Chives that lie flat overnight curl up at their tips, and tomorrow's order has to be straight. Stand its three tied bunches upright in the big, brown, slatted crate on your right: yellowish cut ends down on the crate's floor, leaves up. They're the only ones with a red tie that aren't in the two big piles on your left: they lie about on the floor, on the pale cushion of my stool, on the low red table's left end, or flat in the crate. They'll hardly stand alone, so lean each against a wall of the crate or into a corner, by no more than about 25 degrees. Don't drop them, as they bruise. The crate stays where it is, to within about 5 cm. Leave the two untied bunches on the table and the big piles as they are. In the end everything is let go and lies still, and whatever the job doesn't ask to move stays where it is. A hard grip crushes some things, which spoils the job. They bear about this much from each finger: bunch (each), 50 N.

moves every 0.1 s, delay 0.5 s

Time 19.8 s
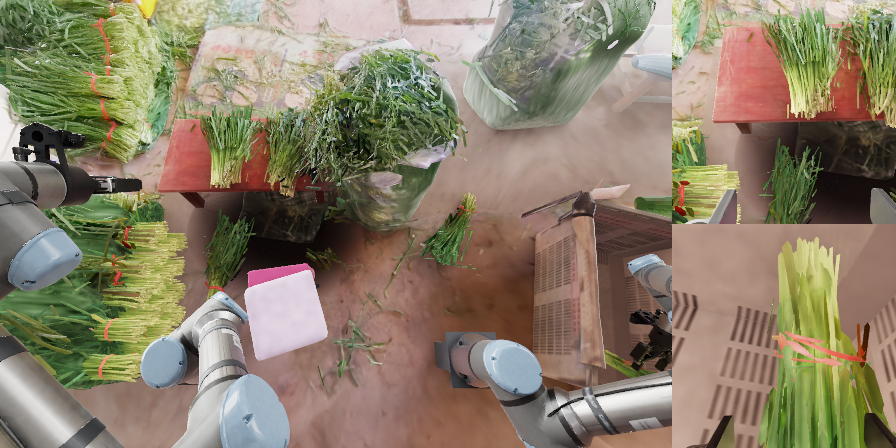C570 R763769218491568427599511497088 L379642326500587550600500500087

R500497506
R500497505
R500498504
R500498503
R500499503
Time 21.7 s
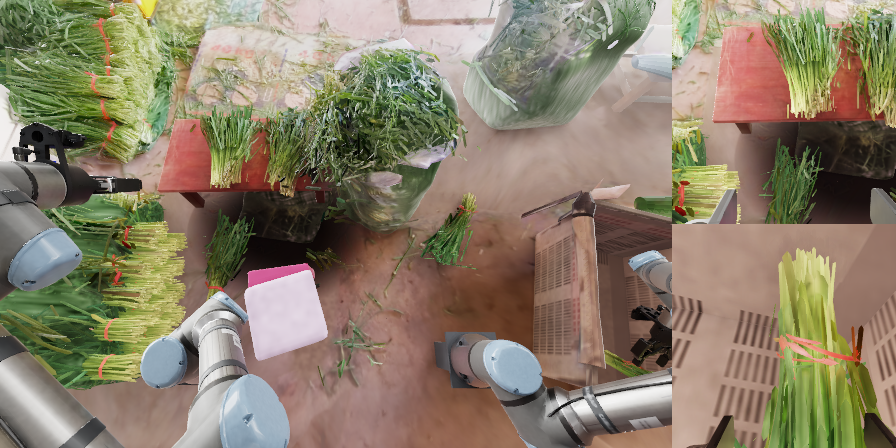C570 R763766222492569428600508496088 L379642326500587550600500500087

R457408592525510480500
R463426574521508484500
R449414583526510484500
R434406586530511485500
R444424569525508488500
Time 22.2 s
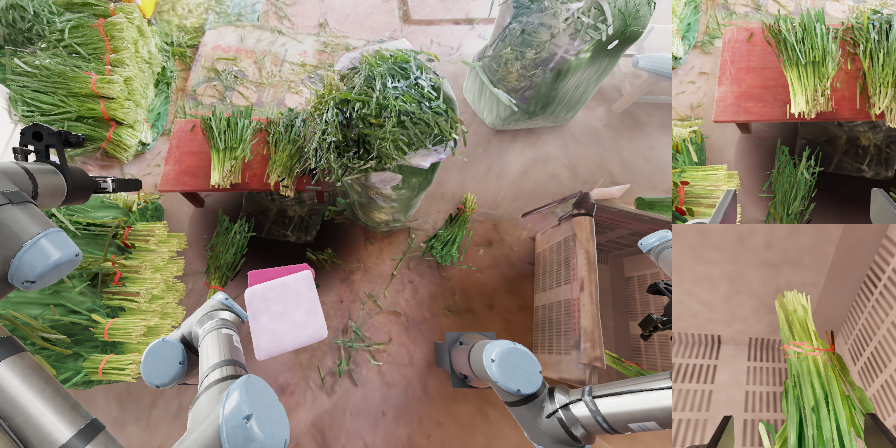C570 R758744245501581442599490489088 L379642326500587550600500500087

R429416572529509489500
R417413570532509491500
R431431554526507494500
R420426552529508496500
R413427547530507498500
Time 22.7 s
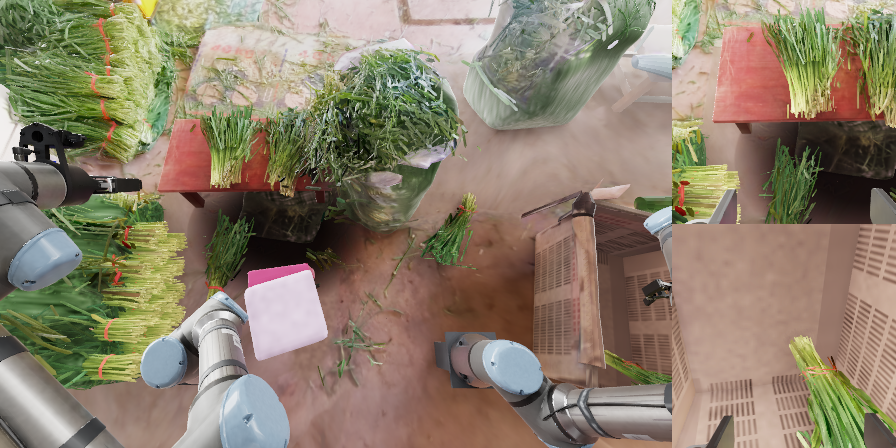C570 R744718271512593465594478474088 L379642326500587550600500500087

R405425543532507500500
R403428537531506502500
R410437528529505503500
R424450520524504504500
R443464512517502504500
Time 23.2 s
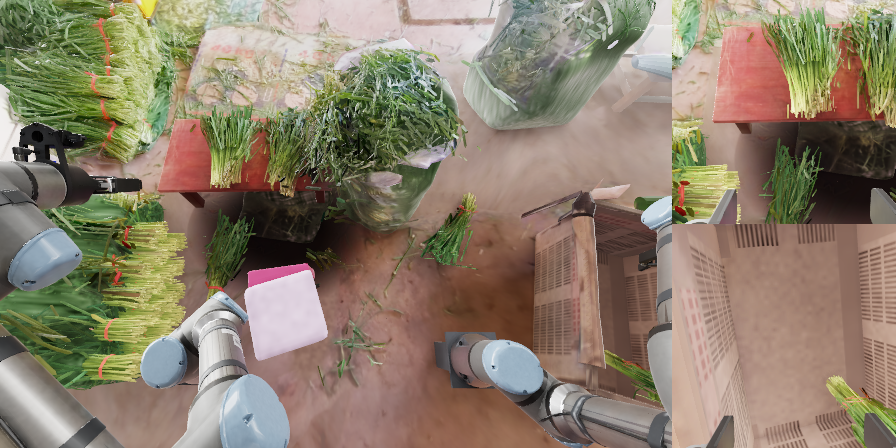C570 R719692291518598495589482459088 L379642326500587550600500500087

R463478507511501503500
R479488503506501502500
R489495501503500501500
R495499500
R497501500
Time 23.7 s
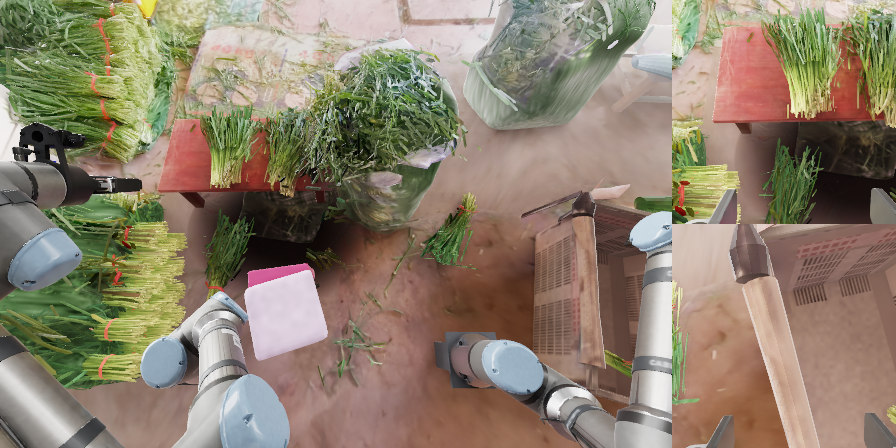C570 R694674299516596522587497451088 L379642326500587550600500500087

hold
hold
R501504504
R503511517
R505523536
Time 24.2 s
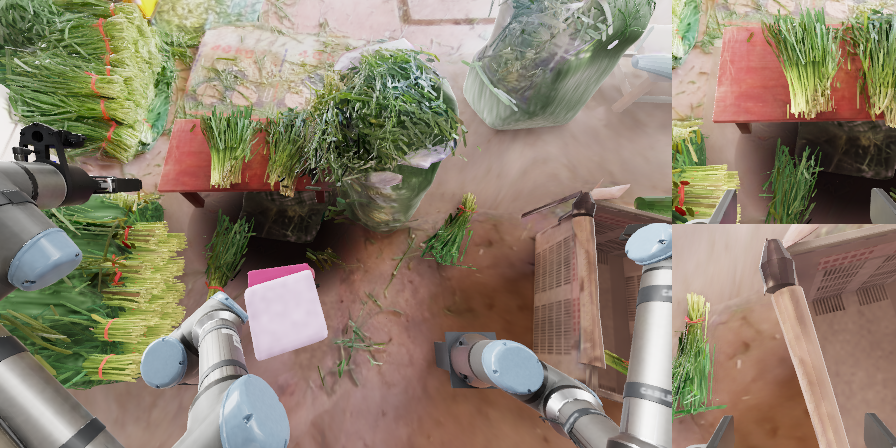C570 R690671299515595526587500451088 L379642326500587550600500500087

R505540558
R503558580499501500500
R497577599
R496565581
R487579589
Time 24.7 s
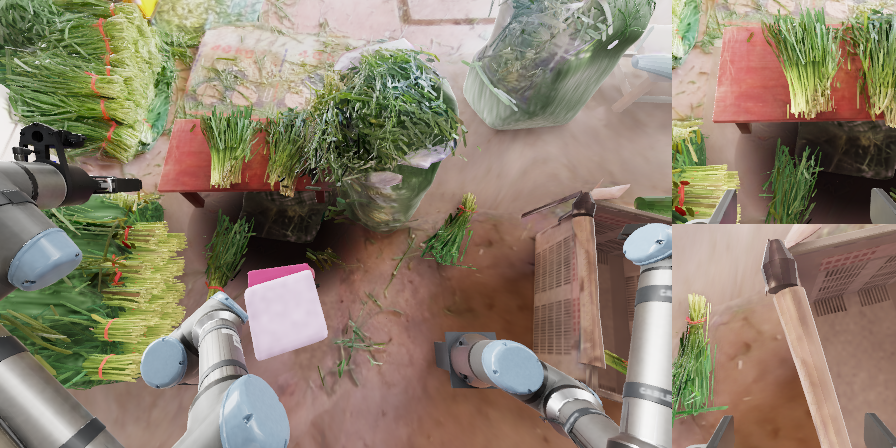C570 R690673302515595526587500451088 L379642326500587550600500500087

R476594595500501499500
R478578576
R467596582
R454610582
R461591564
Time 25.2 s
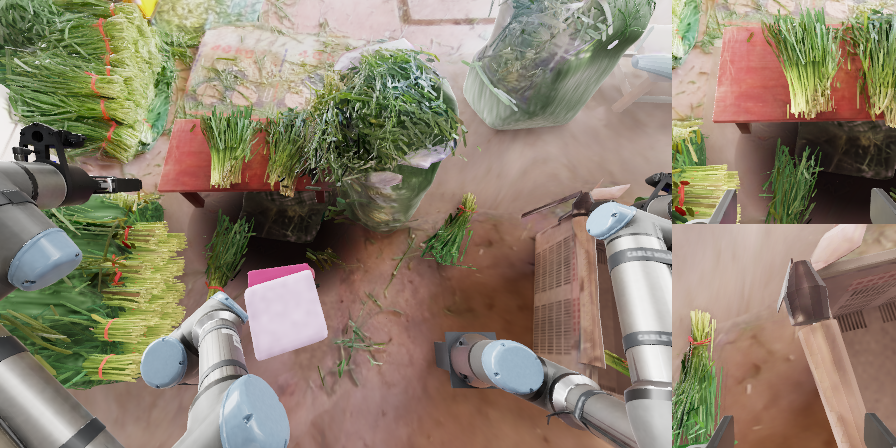C570 R690691326515596526587500450088 L379642326500587550600500500087

R449606564501501499500
R440615558
R450593543
R442602538501501499500
R437606529
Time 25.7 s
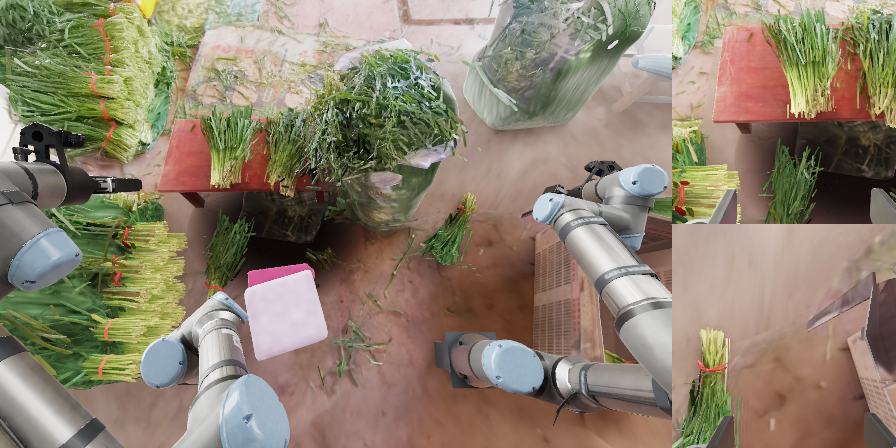C570 R679722354516595526586500450088 L379642326500587550600500500087

R450584520
R447587514501501499500
R448584507502501499500
R449581503
R455572499
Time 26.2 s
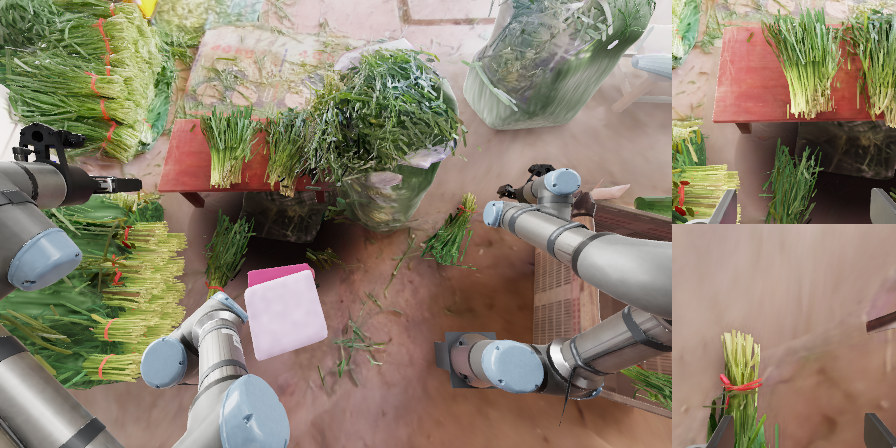C570 R664749367516595527586500449088 L379642326500587550600500500087

R466555497
R478537496
R488522497
R494512498
R498506499
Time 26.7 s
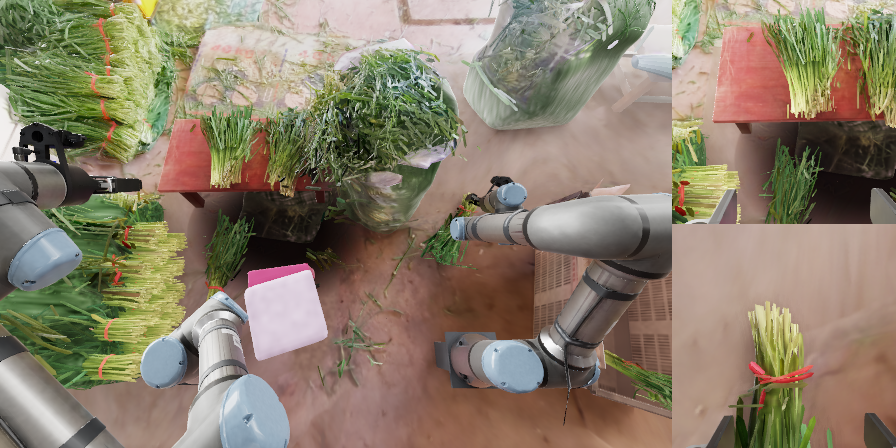C570 R647775370517594528586500448088 L379642326500587550600500500087

R499503499
hold
hold
hold
hold
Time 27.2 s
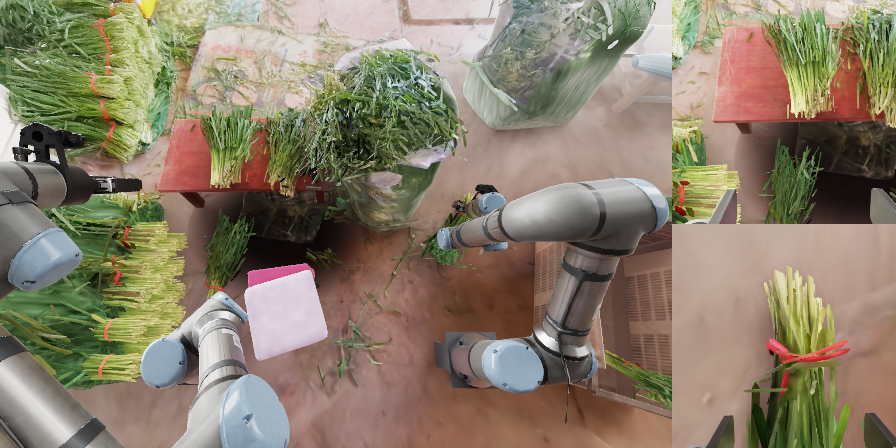C570 R642783369517594529586500448088 L379642326500587550600500500087

hold
R502505502504500498500
R503511503507499496500
R503515504509499495500
R503519504511499494500
R503521504511499493500
R503521504511499494500
R503522503511499494500
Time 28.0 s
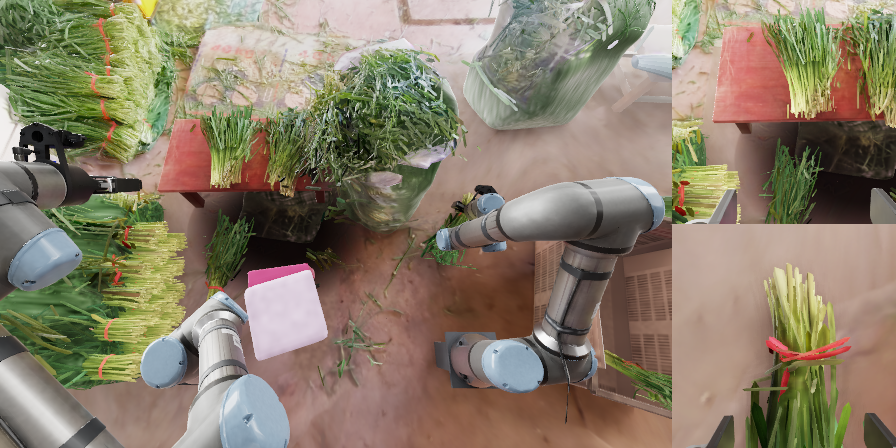C570 R642785370519593531586500448088 L379642326500587550600500500087

R503522503511498494500
R503521502510498494500
R502522501509498494500
R501522500509499494500
R500521500509499495500
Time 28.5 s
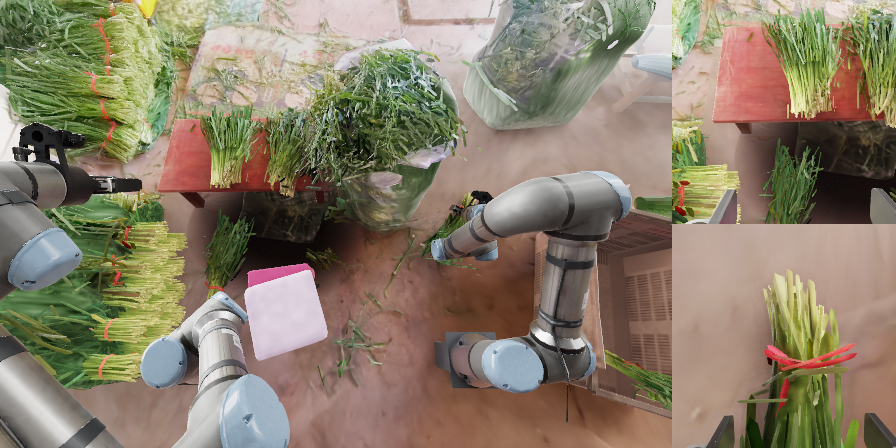C570 R643790371524588540586500449088 L379642326500587550600500500087

R498520497508499496500
R496519493506499497500
R495517491505499497500
R492513487504500498500
R491510485
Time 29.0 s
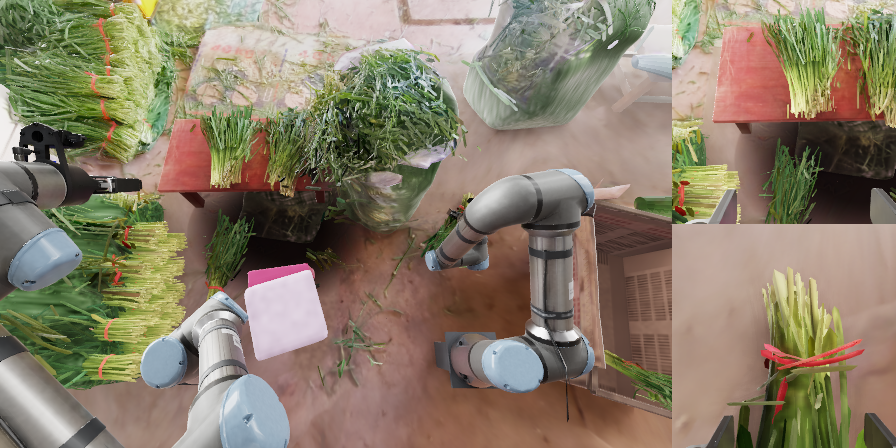C570 R644797371528582549587500450088 L379642326500587550600500500087

R490507483
R492504487
R494502491500500500460
R497501495500500500460
R498500497500500500460
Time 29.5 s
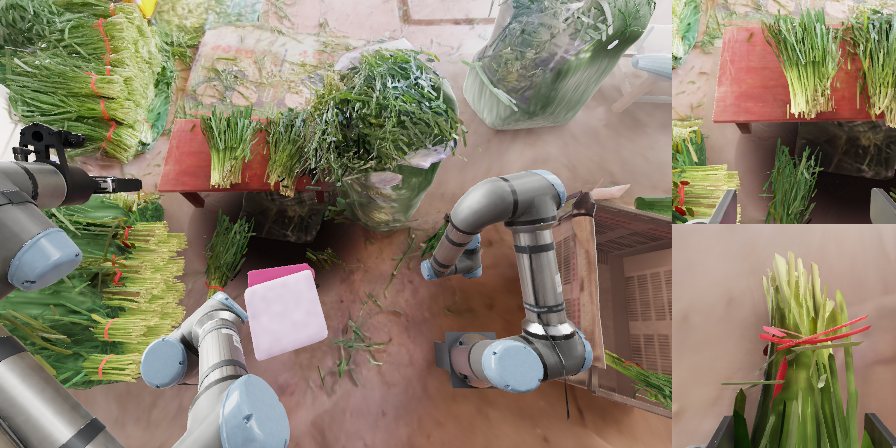C570 R642802369531578554587500451088 L379642326500587550600500500087

hold
R500501499500500500460
R500501500500500500460
R500501500500500500460
R500501500500500500460
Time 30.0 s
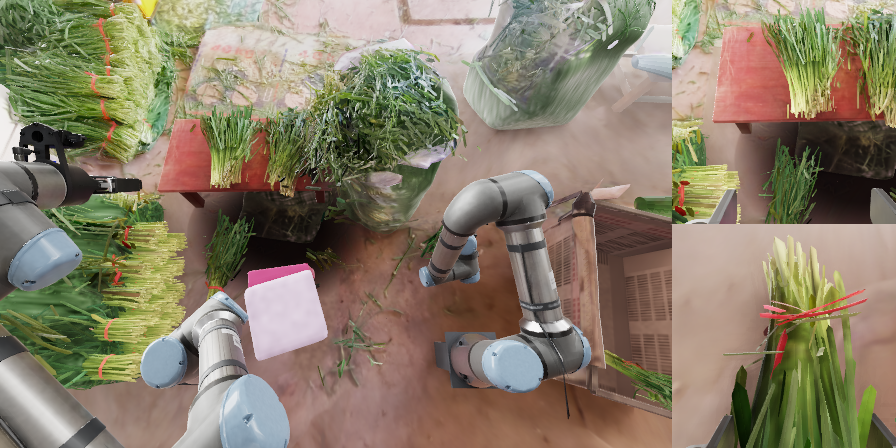C570 R640803365531578555587500451076 L379642326500587550600500500087

hold
hold
hold
hold
R500495500
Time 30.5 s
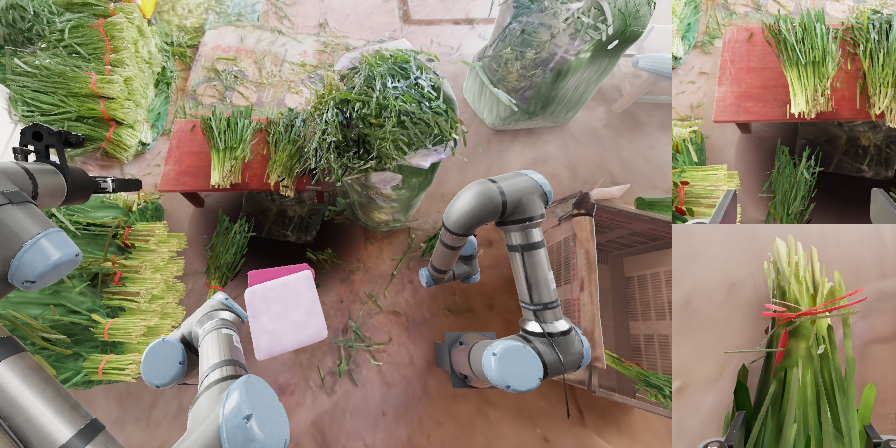C570 R640803365531578555587500451073 L379642326500587550600500500087

R500489500
R500486500
R500480500
R500477501
R500478501
R500477501
R500476502
R500478502
R499483502
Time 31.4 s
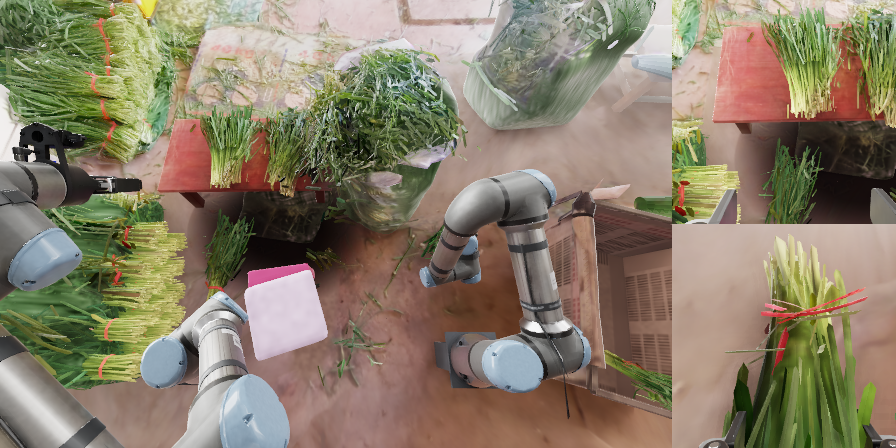C570 R640799365531578554587500451073 L379642326500587550600500500087

R500489501
R500493501
R500496501
R500497501
R499497502
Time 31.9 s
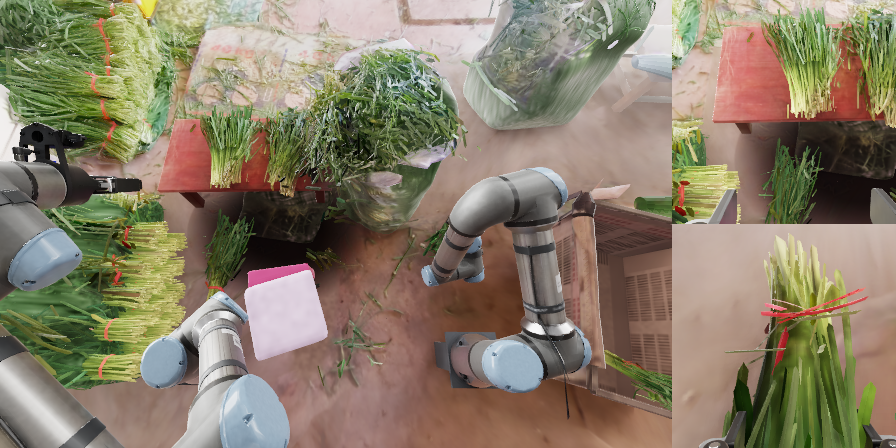C570 R640794365531578554587500451073 L379642326500587550600500500087

R500498501
R500498501
hold
hold
hold
hold
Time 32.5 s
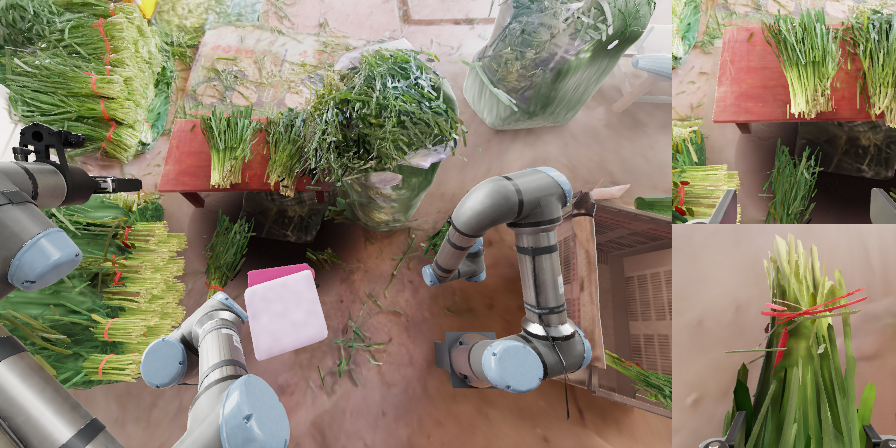C570 R640792365531578555587500451073 L379642326500587550600500500087

hold
R501498501
R504492505
R509483511499502501490
R516470517499503502490
R524456523499505504490
R533440527499506505490
R543425527500508506490
R552409524500509506490
R560395517500510506490
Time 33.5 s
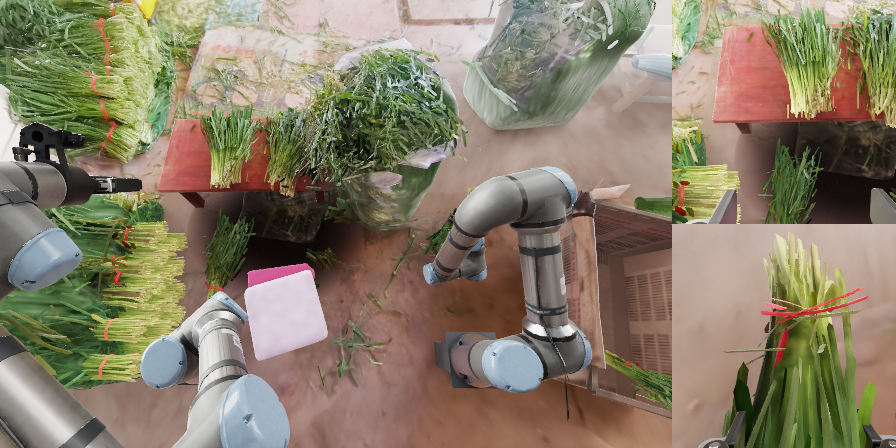C570 R642788367531578554586501450072 L379642326500587550600500500087

R567382507500510507490
R553407502500508505490
R556399491500508506490
R558392479501509506490
R546413480501507505490
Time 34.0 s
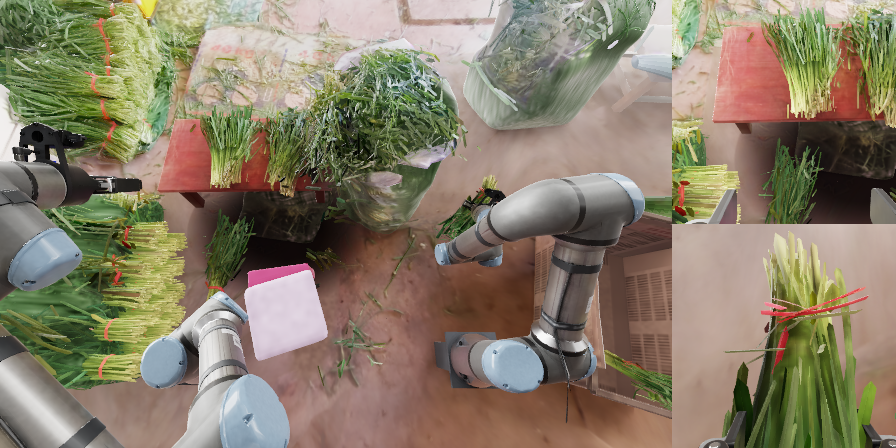C570 R655765375531580551582505443072 L379642326500587550600500500087

R550402469501508505490
R551395456501508505490
R540415462501506504490
R540407450502507505490
R538405440502507505490
